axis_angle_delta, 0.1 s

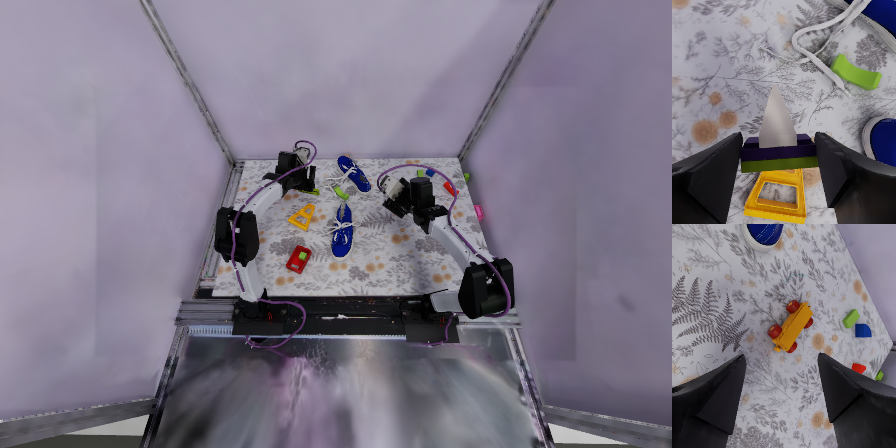R 388 -209 175, 76 32 -57, 64 -56 53, 65. L 494 161 141, 71 -28 -65, -31 -95 7, 63. Camera -174 6 953, 50 3 -87, 1 -100 -2

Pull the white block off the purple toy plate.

right position: -1.7 2.4 -0.4; rotation: 0.72 0.68 -0.12 24.1; gripper: 6.1
left position: -4.0 -4.2 2.2; rotation: -0.42 -0.65 -0.63 15.4; gripper: 2.3
